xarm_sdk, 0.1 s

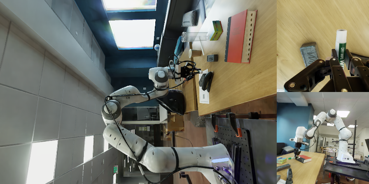R 524 242 130, 4 -2 -100, -86 51 -4, 18. Camera 208 -823 499, 16 99 5, 0 5 -100
arm.set_servo_cartesian([523.8, 242.1, 130.4, -177.6, 0.3, -120.9])
arm.set_gripper_position(177)

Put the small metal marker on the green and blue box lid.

arm.set_servo_cartesian([567.6, 229.3, 131.6, -180.2, 0.0, -123.9])
arm.set_gripper_position(0)
